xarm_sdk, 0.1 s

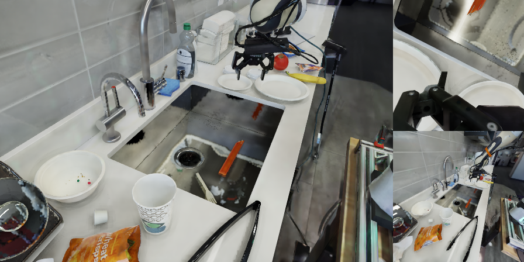R 502 -302 254, -2 -3 -100, 87 50 -3, 89. Camera 272 604 695, 35 -71 -61, -88 -48 6
arm.set_servo_cartesian([501.6, -301.8, 253.6, -178.4, 1.0, 119.8])
arm.set_gripper_position(849)

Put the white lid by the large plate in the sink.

arm.set_servo_cartesian([520.2, -346.5, 241.9, -179.5, 0.0, 124.7])
